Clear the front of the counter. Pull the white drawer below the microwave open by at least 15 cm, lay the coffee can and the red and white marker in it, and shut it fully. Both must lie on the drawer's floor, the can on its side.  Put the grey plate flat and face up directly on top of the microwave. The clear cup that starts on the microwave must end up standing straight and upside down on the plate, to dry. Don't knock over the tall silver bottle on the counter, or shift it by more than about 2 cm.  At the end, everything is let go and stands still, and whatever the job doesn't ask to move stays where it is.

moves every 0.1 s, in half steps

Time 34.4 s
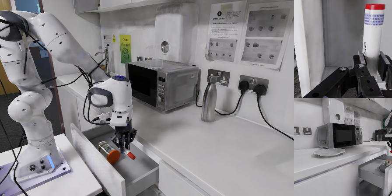C521 R476634427500600501577499564021e385496440

R500630500498506501490
R504634501499506502490
R506620500
R507606498
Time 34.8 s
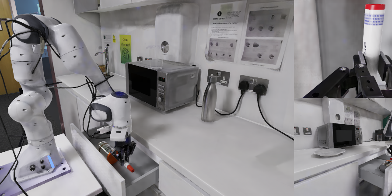C521 R475651427501600501578499563021e399500442

R509582499
R513562498
R514548496
R514542494
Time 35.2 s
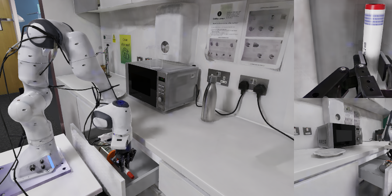C521 R475660428500600500578500563021e409504443

R512542493
R511542493
R511532493
R511524493
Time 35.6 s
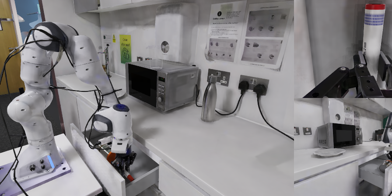C521 R475664428500600500578500563021e413506443

R510514495
R510508495
R509506497
R509506497
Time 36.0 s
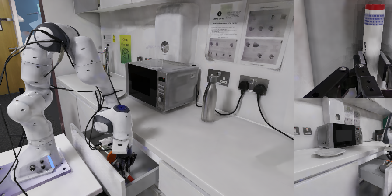C521 R475665427500600500578500563021e414506443

R507506496
R505506497
R502506499
hold
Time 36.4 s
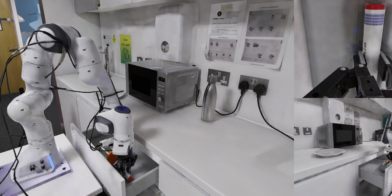C521 R476666427500600500578500562021e416507443

hold
hold
hold
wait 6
R498496499500500500524
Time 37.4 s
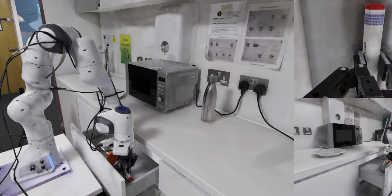C521 R476666427500600500578500562021e416507444

R498496499500500500524
R498496499500500500524
R498496499500500500515
R498496499500500500505
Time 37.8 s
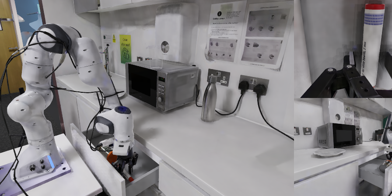C521 R476666427500600500578500562045e416507444

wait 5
R496500501
R496500501
R496472499502496501500
R499444498504492501500
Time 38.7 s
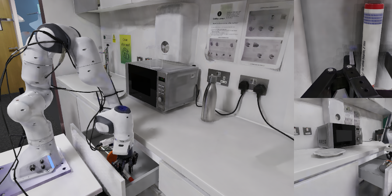C521 R476665427500600500578500563045e414506443

R500394494508486500500
R500354494510480501500
R499328496513478500500
R497318495513476498500
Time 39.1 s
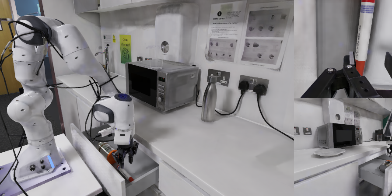C521 R478646426499600506573497569045e399500441

R486340492515474498500
R475366486515472498500
R445412475519464500486
R423446466523456501486
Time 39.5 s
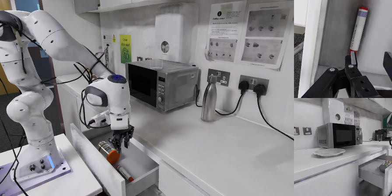C521 R473627424499599515561489578036e379495438

R387474453531442501473
R361490447540432500483
R364498452540436498472
R377502458539442495483
